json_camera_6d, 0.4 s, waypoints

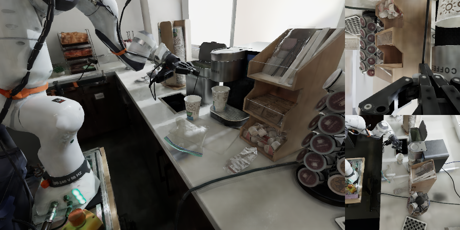R 110 -191 767, 81 47 -35, 56 -45 70, 2. Camera 464, -9 -87 -49
{"arm": {"position": [0.110, -0.191, 0.767], "rotation": [-0.169, 0.764, 0.623, 0.561, -0.445, 0.698], "gripper": 0.002}}

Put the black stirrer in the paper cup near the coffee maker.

{"arm": {"position": [0.108, -0.140, 0.804], "rotation": [-0.173, 0.761, 0.625, 0.559, -0.446, 0.698], "gripper": 0.000}}
